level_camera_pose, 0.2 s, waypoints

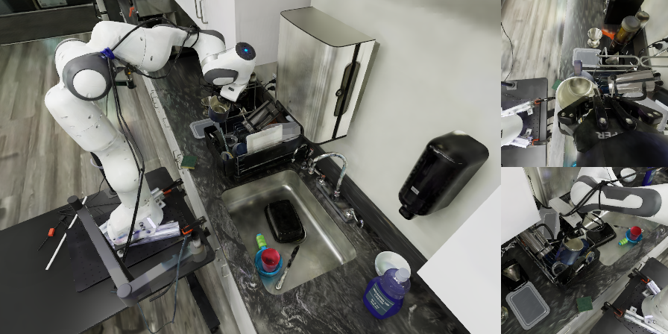R -92 684 1056, -23 86 45, 90 1 44, 6. Camera 1172, 0 71 70, 100 0 0
R477671514477586545590501544006

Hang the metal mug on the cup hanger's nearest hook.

R482671518477587545589500545001
